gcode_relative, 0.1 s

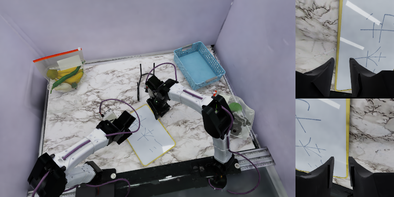R 280 -29 62, 2 23 -97, 47 -86 -19, 29. L 181 153 67, 39 2 -92, 54 -82 21, 32. Camera -105 48 971, 48 -3 -88, -8 -100 -1

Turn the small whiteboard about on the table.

T1 G91 G1 X0.0 Y0.0 Z0.0 A0.0 B0.0 C0.0 S27.7
T2 G91 G1 X0.0 Y-0.2 Z0.3 A0.0 B-0.2 C-0.1 S31.0
